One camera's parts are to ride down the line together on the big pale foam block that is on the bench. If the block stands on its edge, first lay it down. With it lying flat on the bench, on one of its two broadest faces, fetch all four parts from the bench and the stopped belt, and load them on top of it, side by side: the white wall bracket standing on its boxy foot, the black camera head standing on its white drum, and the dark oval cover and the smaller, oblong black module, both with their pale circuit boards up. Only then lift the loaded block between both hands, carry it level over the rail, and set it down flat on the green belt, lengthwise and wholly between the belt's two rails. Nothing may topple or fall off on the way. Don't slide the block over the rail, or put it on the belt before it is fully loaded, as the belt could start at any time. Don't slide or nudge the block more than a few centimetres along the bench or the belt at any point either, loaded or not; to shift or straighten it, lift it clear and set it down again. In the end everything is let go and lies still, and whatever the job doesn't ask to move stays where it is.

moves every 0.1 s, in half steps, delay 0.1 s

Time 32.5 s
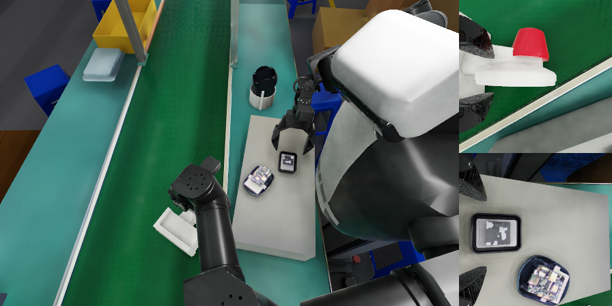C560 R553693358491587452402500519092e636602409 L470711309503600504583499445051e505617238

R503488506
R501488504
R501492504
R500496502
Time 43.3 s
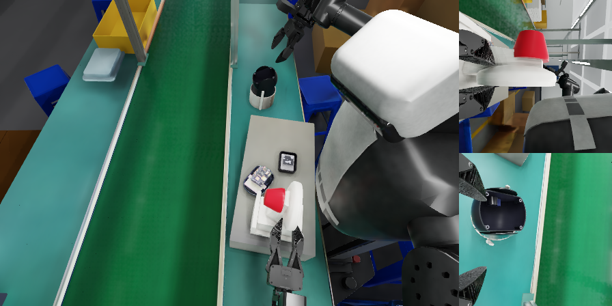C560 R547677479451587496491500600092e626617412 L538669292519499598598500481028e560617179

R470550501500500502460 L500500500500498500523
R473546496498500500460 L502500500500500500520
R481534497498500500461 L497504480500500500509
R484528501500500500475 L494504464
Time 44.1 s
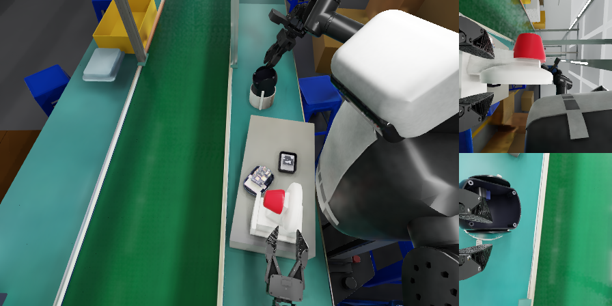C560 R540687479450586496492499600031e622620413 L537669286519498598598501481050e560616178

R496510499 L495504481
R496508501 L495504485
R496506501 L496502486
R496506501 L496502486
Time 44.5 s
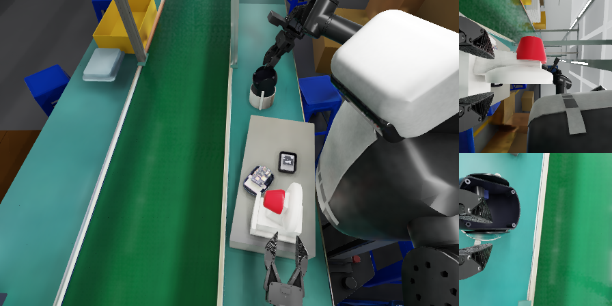C560 R540689479450587496492499600030e621621413 L536669282519498598598500481050e561615177

R498506498 L496502486
R498508498 L496504488
R498506500 L498502490
R498504500 L499502494
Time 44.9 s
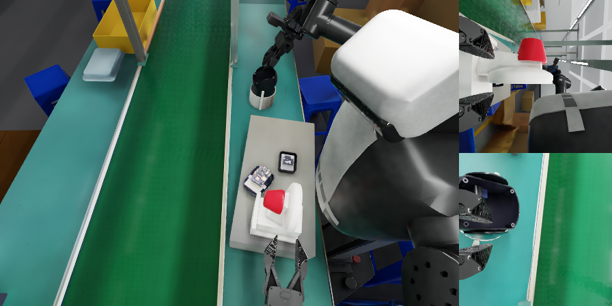C560 R539689478450587496492499600030e621621414 L536669280519498598598501481050e561614177

hold
hold
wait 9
R502502500498500500470
R502502500498500500470
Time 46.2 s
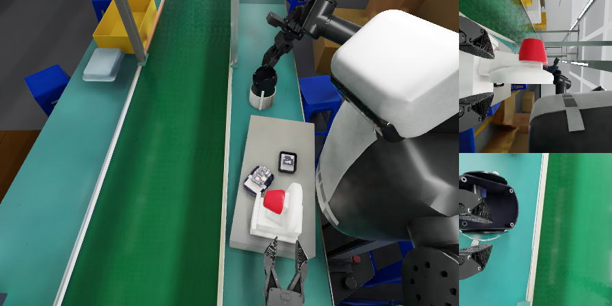C560 R538690479450586496491500600026e621621414 L536669280519499598598500481050e561614177

R502502500500502500479
R504502497500500498495
R504502497500500498495
R504502499500500498495
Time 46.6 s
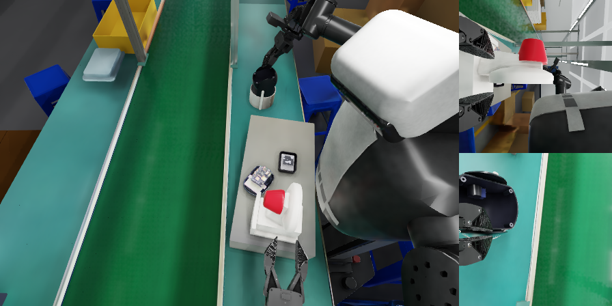C560 R538689479450586496492499600006e621621414 L536669280519499598598500481050e561614177

R504502499
R504502499
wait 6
R502478500 L498494500487500506540
R502452500 L498488500475500510540
R492428489501494504495 L495498495476500514534
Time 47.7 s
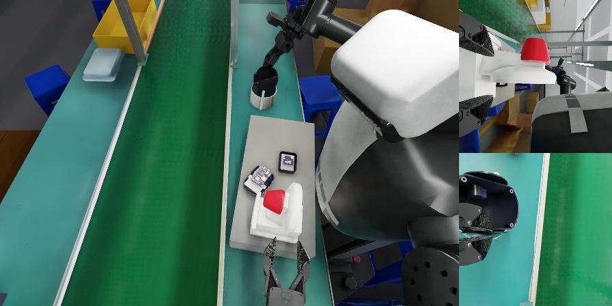C560 R540688478452587496493501600006e621620414 L536670280518505598598500482066e562611176

R481414481503488508495 L494516491480500513517
R486418476501488508495 L494528491480498511506
R488428465501484508495 L490530487480498511500
R486436452503478508495 L492534487480498511500
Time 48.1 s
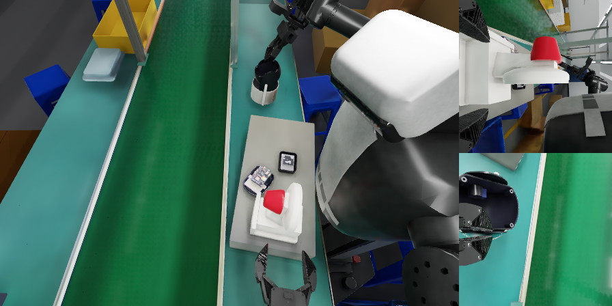C560 R539675474450586492486501599006e624617414 L535673278516522596598506482092e563602173

R485440444503476508495 L492536485480498511500
R488460465503484506495 L495520493487500508500
R490464463501484506495 L492522491487500508500
R489460445501478508495 L490534487482498511500
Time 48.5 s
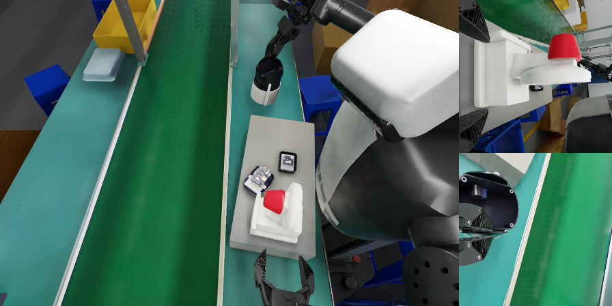C560 R538667465449585486474500597006e628615412 L534680275513534593598509483092e564599172

R488454435503474508495 L489540483480498511500
R490458435503474506495 L490540485480498511500
R491460431503472506495 L490544485480498511500
R493462430503472506495 L490542487480498511500
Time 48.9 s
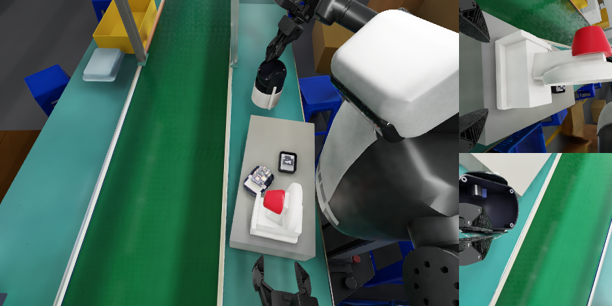C560 R537661452449583478458499591006e631614409 L532689272508548587598514483092e564597172

R495466432503474506495 L490544487480498511500
R495468430503474506495 L488544490480498511500
R496468428505474503495 L488546490480498511500
R495476456503484504495 L495524497489498508500
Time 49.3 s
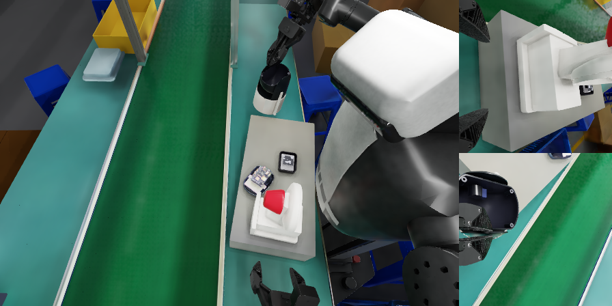C560 R537656438452583470443497582006e634613406 L530699268502562579597519483092e565596172

R497478454502484502495 L496528501491498506500
R500478439504478501495e513478494 L495546497483498509500
R500474423504472501495e517472495 L494554501479498509500
R501482455502484502495 L501530506489500506500
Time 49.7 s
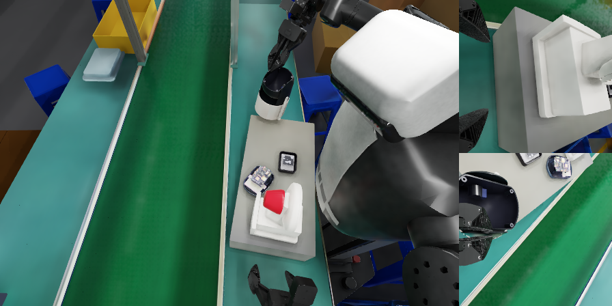C560 R537653427457583465433496574006e636611405 L528707267496570571596523483092e564598172

R501484455502484500495 L502530522493500505500
R503482441504480499495 L499546531489498506500
R504478422504474499495e510472500 L501550546491498506500
R502484451502484500495e510470500 L503528532
